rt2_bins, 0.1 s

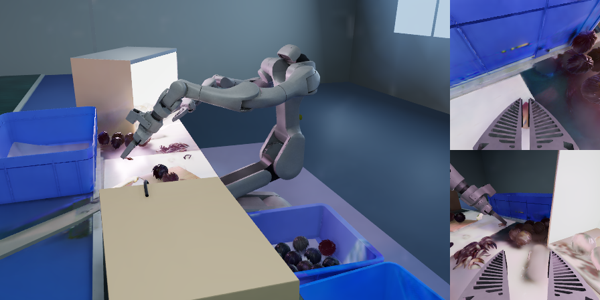R 539 -253 95, 84 43 -34, 45 -89 -1, 84. L 799 34 25, 56 -33 -76, -50 -86 0, 12. Camera 954 1751 657, -32 -88 -34, -94 34 0

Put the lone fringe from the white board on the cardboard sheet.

0 128 128 128 128 128 128 73 126 132 145 127 128 128 243
